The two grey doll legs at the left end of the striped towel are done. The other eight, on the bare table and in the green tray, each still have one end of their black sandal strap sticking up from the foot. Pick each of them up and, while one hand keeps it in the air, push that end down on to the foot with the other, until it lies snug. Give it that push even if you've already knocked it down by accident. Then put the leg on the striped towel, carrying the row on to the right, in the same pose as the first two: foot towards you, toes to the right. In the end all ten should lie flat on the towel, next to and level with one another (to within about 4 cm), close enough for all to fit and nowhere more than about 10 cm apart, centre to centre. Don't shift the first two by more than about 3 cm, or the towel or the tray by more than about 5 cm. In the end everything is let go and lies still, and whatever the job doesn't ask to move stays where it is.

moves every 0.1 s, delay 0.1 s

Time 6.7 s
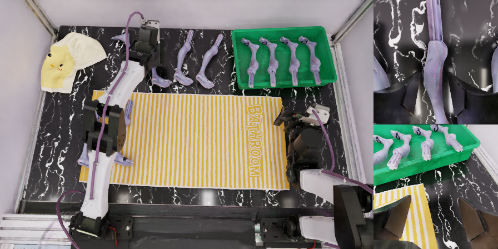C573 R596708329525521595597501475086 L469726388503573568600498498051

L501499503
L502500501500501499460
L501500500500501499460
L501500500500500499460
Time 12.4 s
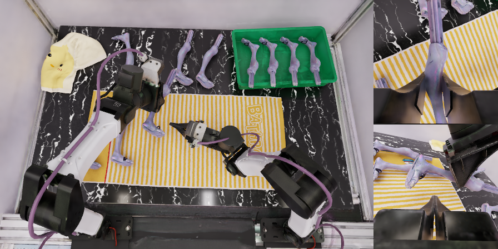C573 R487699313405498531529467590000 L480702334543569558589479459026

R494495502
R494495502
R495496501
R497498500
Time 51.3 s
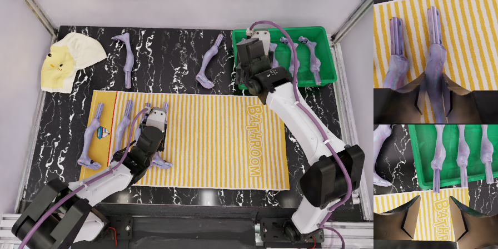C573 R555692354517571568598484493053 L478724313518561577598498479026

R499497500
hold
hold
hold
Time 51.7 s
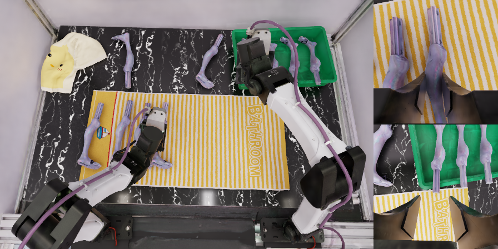C573 R555691354516571569598484493053 L478724313518561577598498479026

L500499501500500500520
L500499501500500500520
L500499501500500500519
hold
hold
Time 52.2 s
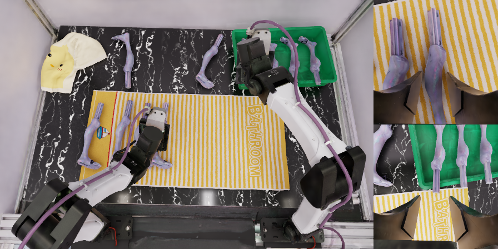C573 R555691354516571569598484493053 L478723313518560578598498479045

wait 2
R502507505494502502491 L499486494
R504513510489504504491 L498473488
R505516513486504505494 L497466486
R508532513482506506500 L498467486
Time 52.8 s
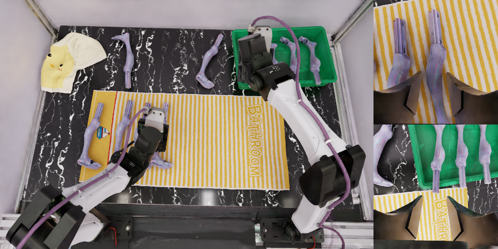C573 R555688357516573567599486491044 L477717311519559579598497478045

R509546507478506507500 L496476487
R507552505480505506500 L496490489496498502500
R506554504483504506500 L496497492496498502500
R504551502488502504500 L498500496497498501500
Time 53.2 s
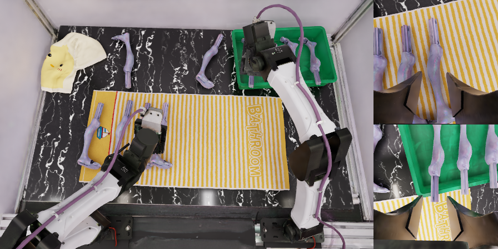C573 R559699360516583553599489488044 L477711308519559578597498477045

R502545504493501504500
R500538506497501503500 L500497500
R500538506498501502500 L501496501
R500531505498501502500 L501496502
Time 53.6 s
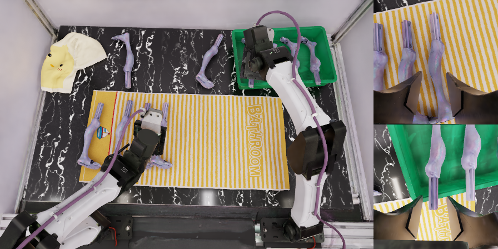C573 R560707360515585550599490488044 L476712307518561577598499478045

R499526505 L501496502
R500522504497501502500 L501498501
R500522502497501501500
R501522501496501501500
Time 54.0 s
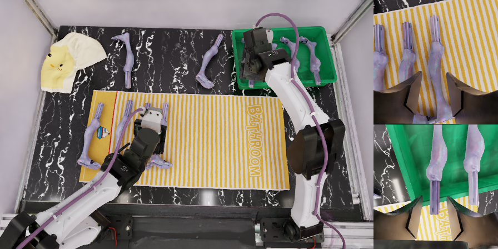C573 R560708361514585551599491488044 L476711308518561578598498479045

R501521501497501501500
R501519501497501501500
R500512500
R499505500499500501460
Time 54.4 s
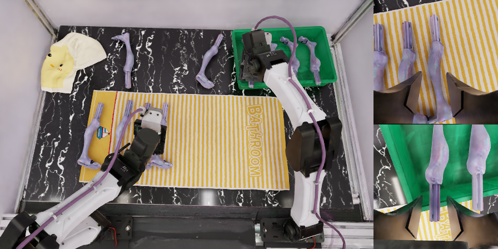C573 R560714362514587548599491488044 L476711307518561578598498479045

R499500500500500501460
R499498499500500500469
R500498499500500500485
R500498499500500500485
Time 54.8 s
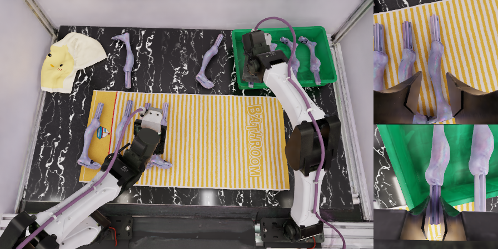C573 R560714362514587548599491487016 L476711307518561578598498479045

R500499499500500500485
R500487500501499500490
R500475500503499500490
R499460500504499501490
R499446501506498501490
R499440502507498501490
R498432502509495502490
R497428499509492502490
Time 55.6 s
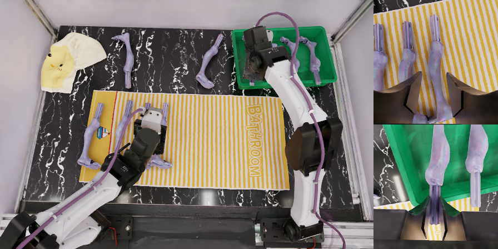C573 R560708362513587548599492488016 L476711307518561578598498479045

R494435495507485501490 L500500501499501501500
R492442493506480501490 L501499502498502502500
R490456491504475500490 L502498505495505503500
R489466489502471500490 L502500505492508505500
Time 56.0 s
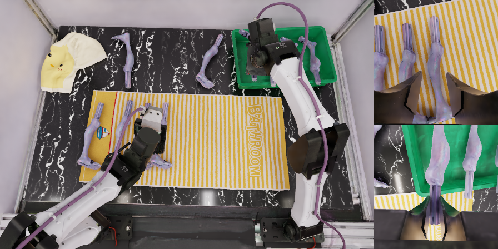C573 R558698360505587550600494501016 L477709309518560578598498479045

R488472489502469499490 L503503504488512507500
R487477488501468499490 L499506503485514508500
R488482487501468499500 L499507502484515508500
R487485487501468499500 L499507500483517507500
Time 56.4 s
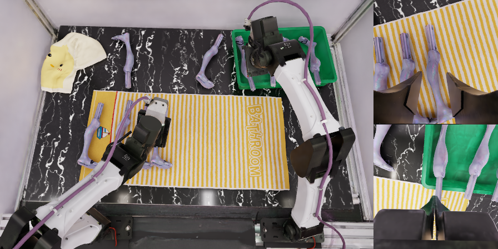C573 R554695358491587548596495527000 L479706313522566572596500471045

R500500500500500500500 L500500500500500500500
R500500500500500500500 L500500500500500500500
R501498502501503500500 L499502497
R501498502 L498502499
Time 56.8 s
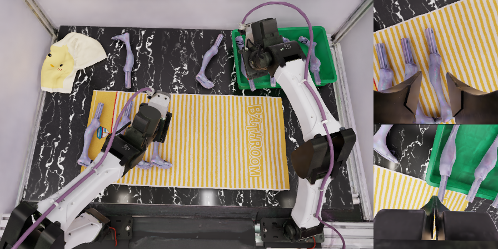C573 R553696357488588546594496534000 L479705314523568569595501468045

R501498502 L498502499
R501497502 L498502499
R506500497499504501540 L499502498
R511503492497509502540 L499502498
R516506488495514503537 L499502498
R518504486495516504506 L499502498
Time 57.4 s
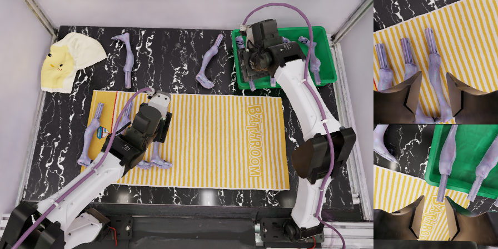C573 R555700355489590542596498529041 L479705314523568569595501468045

R516501489497515504500 L499502498
R513499492499514504500 L499502498
R508503498501510503500 L499502498
R504507503503507503500 L500502498
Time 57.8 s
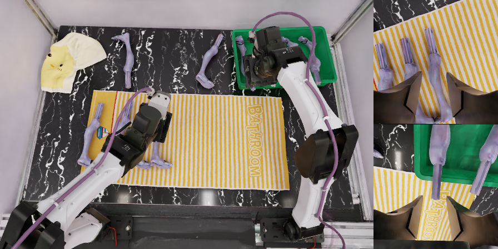C573 R559707351492593536599502516044 L479705314523568569595501468045

R502510506504504502500 L500502498
R500512508505503501500 L500503498
R500509510505502501500 L499502499
R499508510505501501500
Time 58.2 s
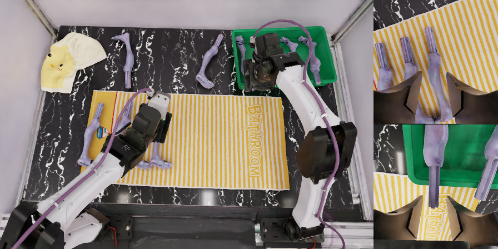C573 R559713351492593536599503513044 L479706314523569569595501468045

R500503509504501500500
R501502506503501500500
R501500504
R502500502
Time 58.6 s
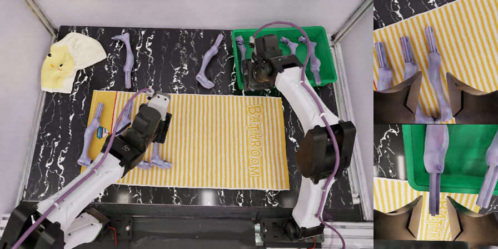C573 R559714353492592539599503513044 L479705314523569569595501468045

R502500501
R502500501
R502500501
R502500500
R502500500500500499460
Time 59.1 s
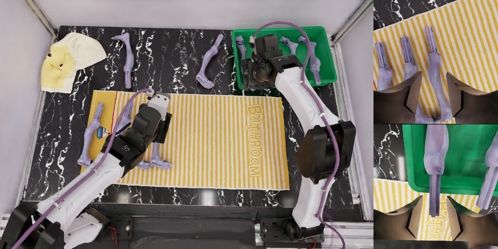C573 R559714353492591540599503513044 L479705314523568569595501468045

R502500500500500499460
R501499500500500500470
R501499500500500500488
R500499500500500500488
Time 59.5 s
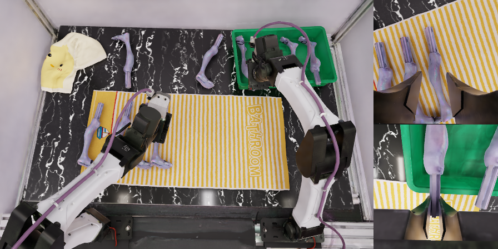C573 R559714353492591540599503512013 L479705314523568569595501468045

R500499500500500500489
R500488500
R500476500
R499457501501500500490
R499440503
R498426503504500501490
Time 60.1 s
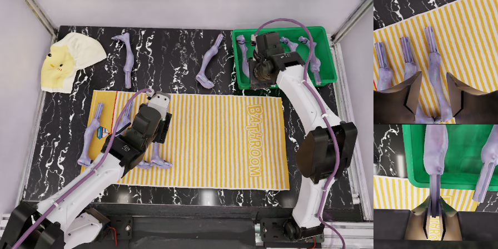C573 R559706353493591540599503512013 L479705314523568569595501468045

R499422499
R501449492
R501477489496500499490
R502503484492500498490
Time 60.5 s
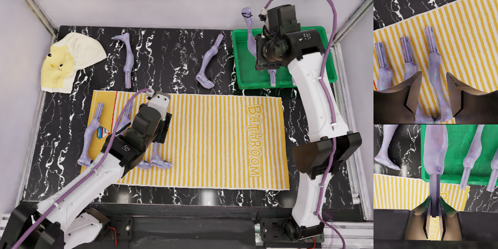C573 R559684357491588547599504512013 L479705314523568569595501468045

R501508488493499498490
R500505495497500499490
hold
R498497501
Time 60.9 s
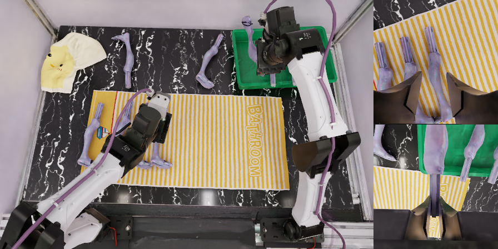C573 R560687353493591541599503512013 L479705314523568569595501468045

R498497502
R498497502
R498497502
R499497502
R499497502
R499497502
R499497502
R499498502
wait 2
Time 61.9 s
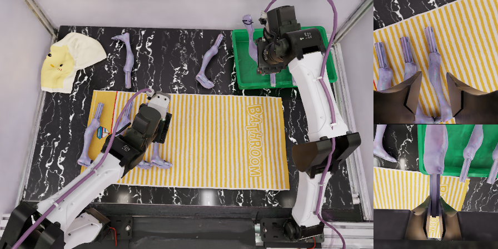C573 R560686354493590542599503512013 L479705314523568569595501468045

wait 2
R498502501503492501490
R495502501505485501490
R493503500508477502490
R489493498512472503490
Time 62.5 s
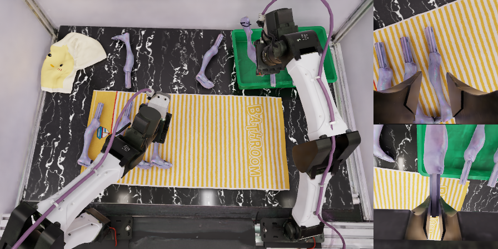C573 R560692353491592539598501519013 L479705314523568569595501468045

R487483500517470504490
R487477502520469504490
R487479503521469504490 L500499501499501501500
R486485502520468503490 L500498502497503501500
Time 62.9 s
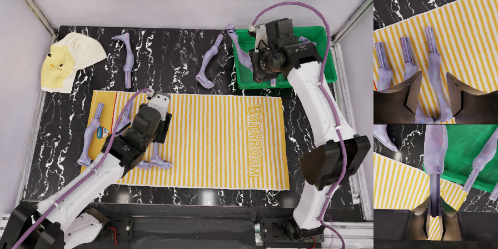C573 R557692352479587544590500543013 L479705314523568569595501468045

R486490500519468502490 L499494504494506503500
R485491499519468502490 L497490507491509504500
R484489499520468502490 L497487509489513505500
R483487498520468502490 L496490506487515505500
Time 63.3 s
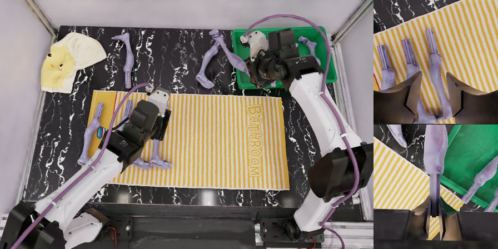C573 R554695350468583546576493564013 L478701317525571566593500464045

R482486498521468502490 L496494501484517505500
R481486496521468502490 L496495498483518505500
R480487495521468502490 L497493496482519503500
R479488494521468502490 L497491495482520502500
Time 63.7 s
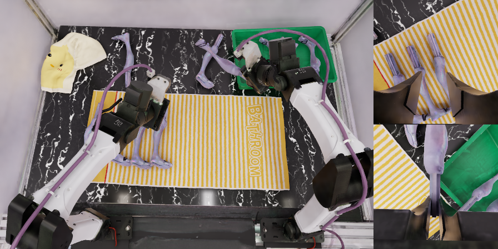C573 R551696349457577547557483580012 L477696321531578555588498453045

R477487493521467502490 L497490493482520499500
R476487492521467502490 L498489493482520498500
R474486491521467502490 L498489491482520496500
R472487490521467502490 L500487491483520494500
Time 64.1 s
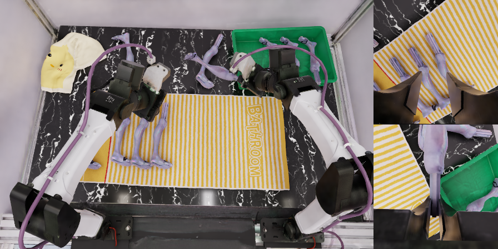C573 R547698348447572545535470589012 L475690323539583540580491441045

R471487489521467503490 L500486490483519492500
R470487488521467503490 L501485489483519490500
R468486487521467503490 L502485490484518488500
R466486485520467504490 L503485489484518487500
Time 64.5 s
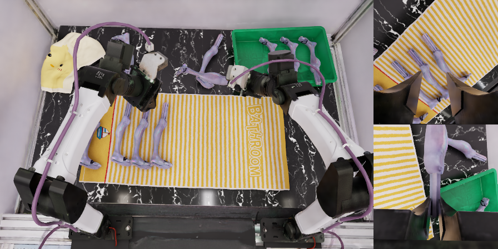C573 R542699348438567541512457589012 L474684326549583526571480432045

R465485484520466504490 L504485489484517485500
R465486483520466505490 L505484490485516484500
R464489483519466505490 L507485490486515482505
R463492481518467505490 L509486490486513482505
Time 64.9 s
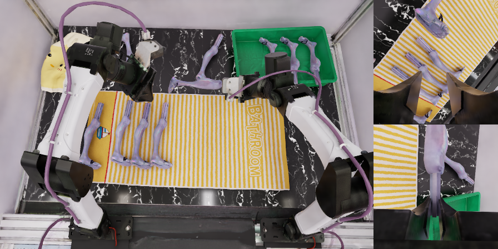C573 R535696347429561535490442581012 L474678329561578513559467426046

R462496480517467505490 L517493490488511483505
R462499480516467506490 L524499492489509485500
R464502481515468506490 L533508492490507488500
R467501483513471507490 L537511496492506491500
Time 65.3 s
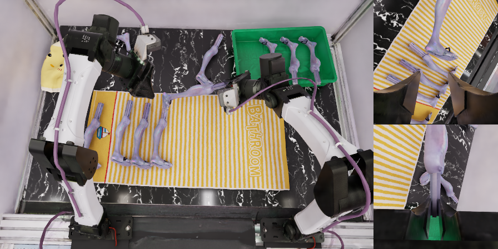C573 R527696345422557525470431566012 L476677330569572505551456426051

R470496485512475507490 L538512498494504493500
R475491487508481508490 L531509497495503494500
R478488487507484508490 L526509498495502495500
R481488488505486508490 L521512497493501496500
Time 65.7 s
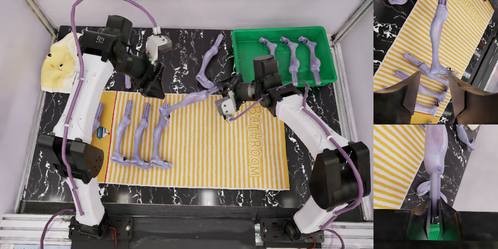C573 R523697344418555518462425554012 L484679330571570503546456423051

R483490488504487507490 L522513496493501496500
R483492488502488507490 L521515496492501497500
R484493488501488507490 L521515494492501497500
R485494487501489506490 L519515494492501497500
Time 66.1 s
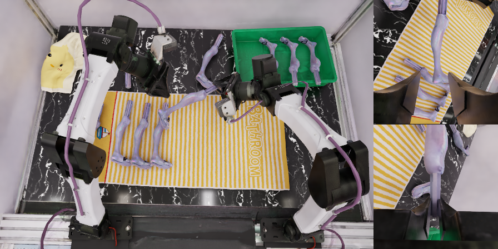C573 R521696344417553517460422549012 L487680332572570504547456423051

R486494486500489506490 L517515495492501497500
R486495485500490506490 L516514495492501498500
R486495485499490506490 L515513494493501498500
R487496485498491506490 L513512493493501498500
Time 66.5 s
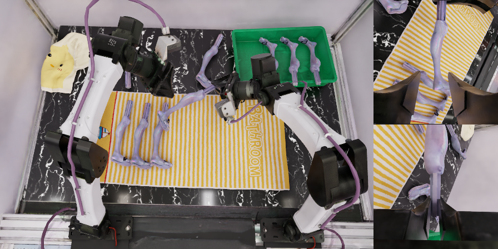C573 R520695344416552515459421545012 L490682332572569503547455424051

R489496486497492506490 L510510493493502498500
R490496486497492506490 L508509492493501498500
R490495486497493506490 L507508492493502498500
R490495486497493506490 L507508492493502498500
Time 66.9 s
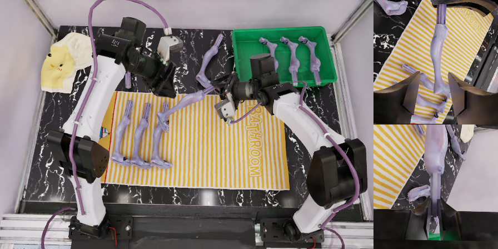C573 R519695344415551514459420544012 L491682333572569503547455424051

R491496487497494505490 L507508492493502498500
R493497489497495504490 L506505492494501499500
R495499492498496503490 L504500493496501499500
R498500495498498501490 L502497496
